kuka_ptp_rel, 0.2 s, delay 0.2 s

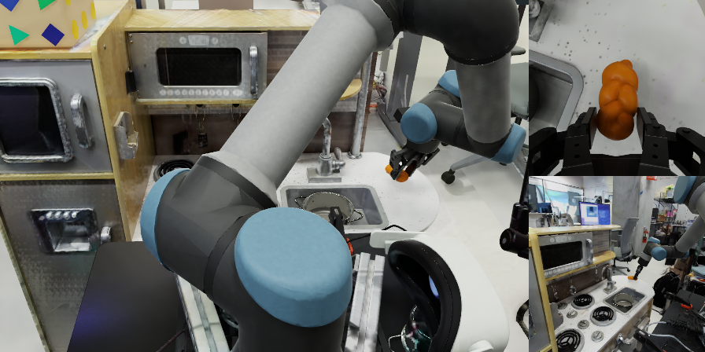R joints -224 -34 84 -145 -71 -64, 670 -353 68, 28 17 -94, 37 -93 -6, 36. Camera -354 47 726, 84 -4 -55, -3 -100 1

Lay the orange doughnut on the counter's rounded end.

PTP_REL {A1 0.06, A2 0.96, A3 -0.40, A4 -0.49, A5 -0.23, A6 0.07}
GRIP(0.4)
